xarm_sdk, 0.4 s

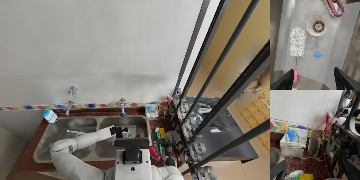R 335 -286 203, 100 -6 6, -7 -98 21, 89. L 471 131 -58, 23 -26 -94, -96 -21 -18, 62. Camera -70 -20 1220, 68 -1 -73, -3 -100 -2
right.set_servo_cartesian([334.7, -286.3, 202.9, 73.6, -77.3, 102.9])
right.set_gripper_position(842)
left.set_servo_cartesian([470.7, 130.8, -57.6, -169.1, -17.3, -80.7])
left.set_gripper_position(586)

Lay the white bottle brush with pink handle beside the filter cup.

right.set_servo_cartesian([334.8, -286.2, 202.9, 73.6, -77.3, 102.8])
left.set_servo_cartesian([463.5, 138.0, -47.4, -169.1, -18.0, -80.1])
left.set_gripper_position(595)
